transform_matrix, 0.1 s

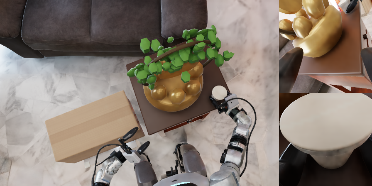R 329 -311 767, 92 23 -31, 24 -97 -1, 60. L 241 68 856, 46 -88 -12, -72 -29 -63, 77. Camera 135 14 1859, 27 1 -96, -29 -95 -9
right matrix: 0.307 0.236 0.922 0.329 0.061 -0.972 0.228 -0.311 0.950 -0.014 -0.313 0.767; gripper: 0.060
left matrix: -0.515 -0.722 0.462 0.241 -0.376 -0.294 -0.879 0.068 0.771 -0.626 -0.120 0.856; gripper: 0.077

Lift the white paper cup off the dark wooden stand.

right matrix: 0.307 0.242 0.920 0.330 0.063 -0.970 0.235 -0.310 0.950 -0.014 -0.313 0.767; gripper: 0.053
left matrix: -0.514 -0.722 0.463 0.240 -0.377 -0.294 -0.878 0.068 0.770 -0.626 -0.121 0.856; gripper: 0.078
